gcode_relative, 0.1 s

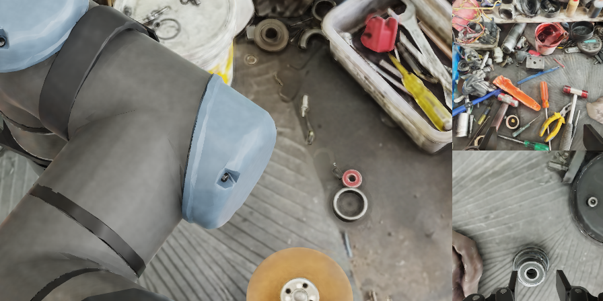R 557 -19 64, -1 0 -100, 80 -61 -1, 43. L 372 359 427, 49 -1 -87, 0 -100 1, 88. Camera 283 -62 771, 37 -10 -92, -28 -96 -1

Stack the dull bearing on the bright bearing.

T1 G91 G1 X25.8 Y5.9 Z-1.5 A0.1 B0.1 C2.2 S42.5
T2 G91 G1 X0.0 Y0.0 Z0.0 A0.0 B0.0 C0.0 S87.6
